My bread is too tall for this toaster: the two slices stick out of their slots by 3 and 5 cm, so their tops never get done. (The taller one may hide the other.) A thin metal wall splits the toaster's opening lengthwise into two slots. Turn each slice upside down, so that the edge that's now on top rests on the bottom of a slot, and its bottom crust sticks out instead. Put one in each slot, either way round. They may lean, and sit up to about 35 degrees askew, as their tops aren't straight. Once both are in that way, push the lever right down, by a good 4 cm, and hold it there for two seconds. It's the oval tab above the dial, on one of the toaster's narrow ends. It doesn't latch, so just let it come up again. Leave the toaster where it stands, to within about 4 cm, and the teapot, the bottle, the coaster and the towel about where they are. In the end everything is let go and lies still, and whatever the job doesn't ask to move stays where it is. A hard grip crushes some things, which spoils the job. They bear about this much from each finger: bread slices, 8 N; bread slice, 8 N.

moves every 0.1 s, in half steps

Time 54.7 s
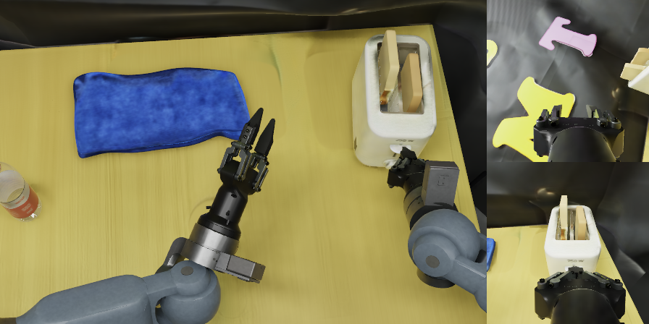C569 R573765361502564577600499497000e642697250 L509721355541475588542590506049e396719262

R495486505
R497488504
R497492504
R498496502
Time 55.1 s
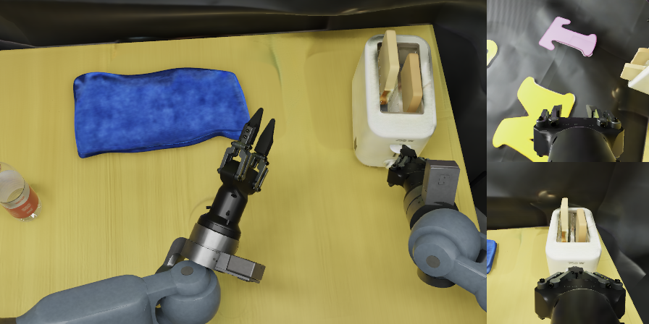C569 R572763362502563577600500498000e642696250 L509721355541475588542590506049e396719262

hold
R499490492500500500540
R498480484500500500540
R497460465500500500540
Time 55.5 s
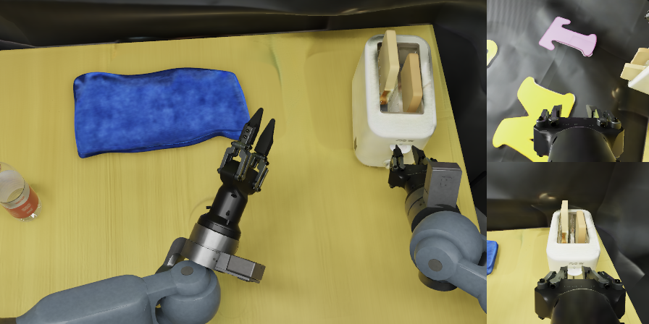C569 R572760359502563578600500497033e643694249 L509721355541475588542590506049e396719262

R497446449500500500523
R494438443500500500510
R492438442
R491452458
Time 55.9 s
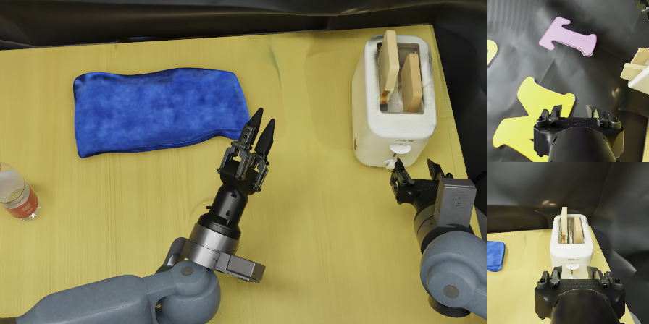C569 R572749348503563577600500497049e646688244 L509721355541475588542590506049e396719262

R494468473
R498488488
R499496496
hold
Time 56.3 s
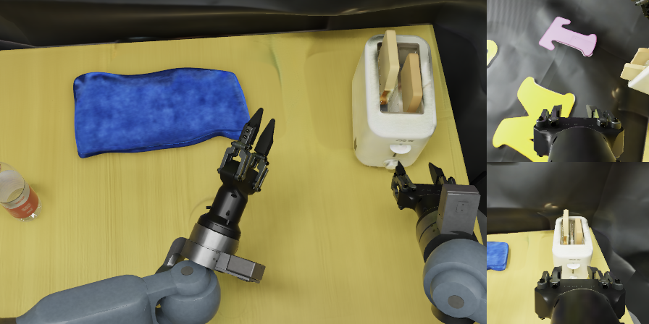C569 R571746346502563578600500497049e646686242 L509721355541475588542590506049e396719262

hold
hold
hold
hold
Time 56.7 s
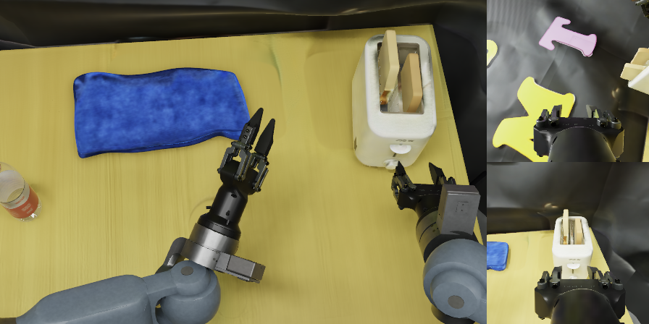C569 R571746346502563578600500497049e646686242 L509721355541475588542590506049e396719262

hold
hold
hold
hold
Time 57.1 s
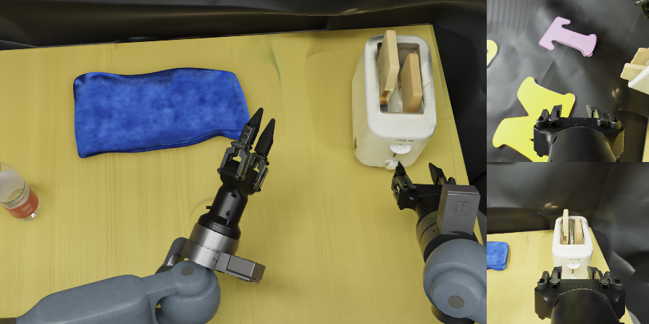C569 R571746346503563577600500497049e646686242 L509721355541475588542590506049e396719262

hold
hold
hold
hold
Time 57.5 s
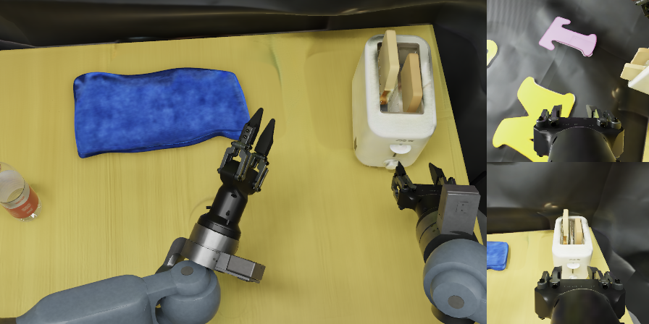C569 R571746346503563577600500497049e646686242 L509721355541475588542590506049e396719262

done
